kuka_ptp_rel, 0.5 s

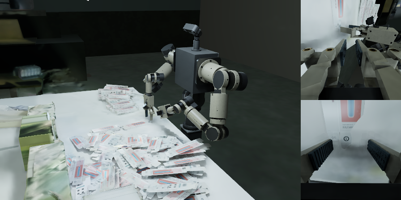R joints 150 -110 19 74 53 -107 -107, 311 -102 30, 0 0 -100, 17 -99 0, 63. L joints -99 -73 151 -125 -41 54 -74, 289 46 126, 1 -90 -43, 13 -43 90, 17. Camera 944 1677 861, -32 -88 -34, -94 34 0

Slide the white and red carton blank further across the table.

R: PTP_REL {A1 -0.41, A2 0.27, A3 0.18, A4 1.58, A5 -0.10, A6 -0.92, A7 0.85}
R: GRIP(62.7)
L: GRIP(17.8)
